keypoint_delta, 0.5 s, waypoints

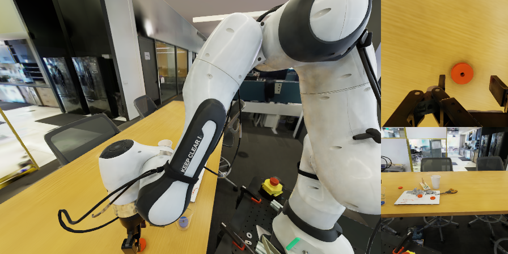R -162 508 237, 0 100 -1, 6 -1 -100, 58. Camera 565, 0 43 90, 100 0 0

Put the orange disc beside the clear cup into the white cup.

R494510498500498509499501500
